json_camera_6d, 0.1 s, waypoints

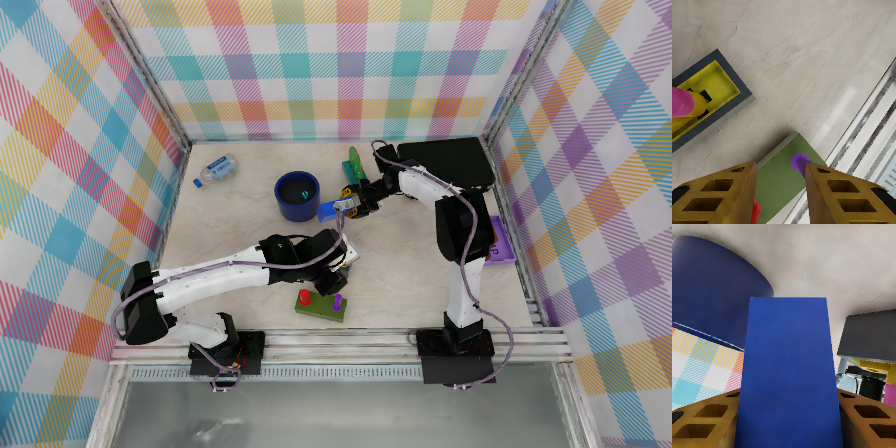R 29 -54 1008, -79 36 51, 31 93 -18, 40. L 0 132 845, 42 27 87, 58 66 -49, 27. Camera 967, -1 -50 -87
{"right": {"position": [0.029, -0.054, 1.008], "rotation": [0.535, -0.018, 0.845, 0.310, 0.934, -0.177], "gripper": 0.040}, "left": {"position": [0.000, 0.132, 0.845], "rotation": [0.698, -0.706, -0.122, 0.578, 0.655, -0.486], "gripper": 0.027}}

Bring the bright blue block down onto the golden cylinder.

{"right": {"position": [0.035, -0.062, 0.980], "rotation": [0.525, -0.447, 0.724, 0.508, 0.847, 0.154], "gripper": 0.000}, "left": {"position": [-0.013, 0.049, 0.824], "rotation": [0.402, -0.915, -0.041, 0.652, 0.317, -0.688], "gripper": 0.028}}
